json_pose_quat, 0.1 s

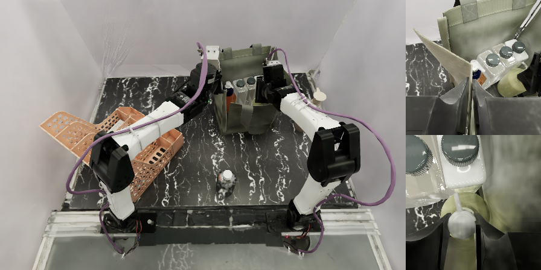R 475 -228 151, 76 -5 -65, -4 -100 3, 29. L 450 -34 285, 91 -34 -22, -30 -94 16, 3. Camera -125 10 846, 51 2 -86, 0 -100 -2
{"right": {"position": [0.475, -0.228, 0.151], "rotation": [0.022, 0.908, -0.015, 0.419], "gripper": 0.029}, "left": {"position": [0.450, -0.034, 0.285], "rotation": [0.159, 0.779, -0.073, 0.602], "gripper": 0.003}}

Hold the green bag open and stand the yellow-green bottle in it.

{"right": {"position": [0.472, -0.235, 0.146], "rotation": [0.028, 0.908, -0.012, 0.417], "gripper": 0.000}, "left": {"position": [0.450, -0.034, 0.282], "rotation": [0.159, 0.782, -0.074, 0.599], "gripper": 0.000}}
